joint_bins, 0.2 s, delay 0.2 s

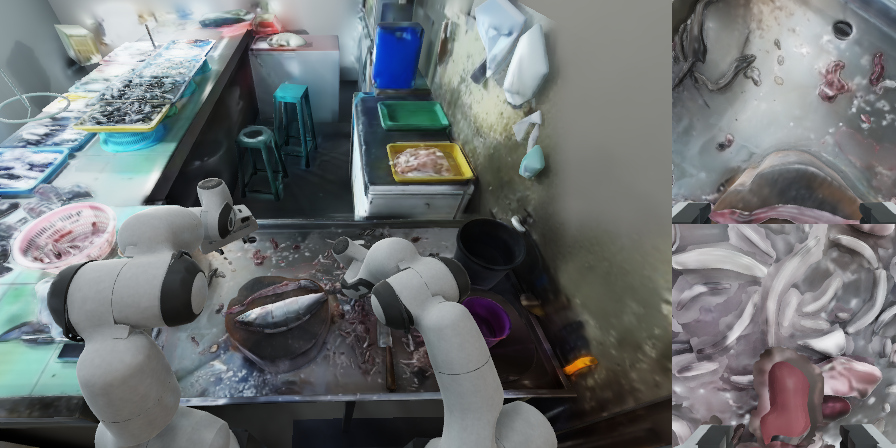R joints 28 51 -8 -96 -37 144 17, 636 -120 62, 23 -40 -89, 96 -7 28, 53. L joints -9 13 14 -120 -4 132 14, 572 370 287, -1 1 -100, 63 -78 -1, 75. Camera -86 -12 1129, 68 2 -73, 4 -100 1

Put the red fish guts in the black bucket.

127 130 128 130 128 129 128 172 128 128 128 128 128 128 128 249
